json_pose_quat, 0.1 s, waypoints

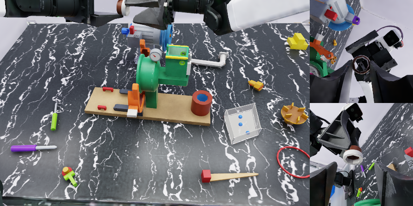R 421 72 228, 19 98 0, 55 -10 -83, 70. L 421 122 231, 67 -64 -37, 42 -8 90, 31. Camera -104 -8 483, 67 5 -74, 6 -100 -2
{"right": {"position": [0.421, 0.072, 0.228], "rotation": [0.656, -0.692, -0.141, -0.267], "gripper": 0.070}, "left": {"position": [0.421, 0.122, 0.231], "rotation": [0.537, 0.719, 0.413, 0.159], "gripper": 0.031}}

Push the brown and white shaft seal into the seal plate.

{"right": {"position": [0.422, 0.081, 0.234], "rotation": [0.657, -0.688, -0.146, -0.271]}, "left": {"position": [0.420, 0.121, 0.229], "rotation": [0.535, 0.721, 0.411, 0.159], "gripper": 0.000}}
